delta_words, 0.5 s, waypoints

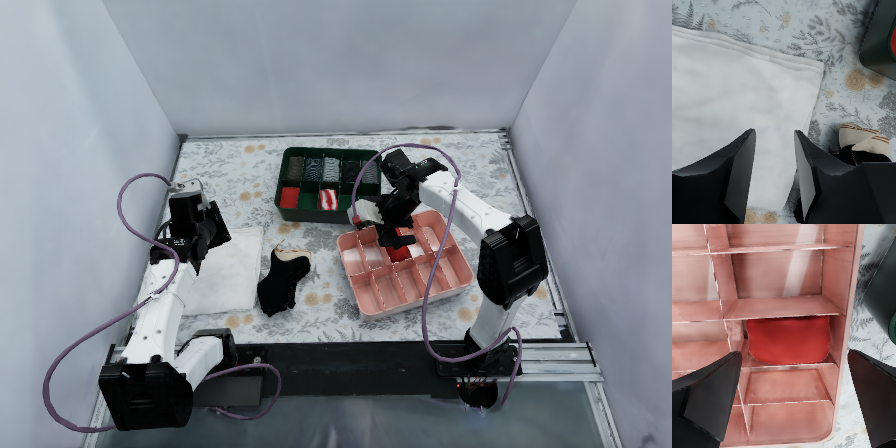R 114 838 474, -39 92 -5, -27 -6 96, 85. L -320 794 454, -13 69 71, 95 -12 30, 33. Camera 967, -2 86 51, 100 3 0

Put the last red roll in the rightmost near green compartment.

R right 11 down 69 near 2 tipaway 1 ccw 1 tipright 2 open 1 L close 1
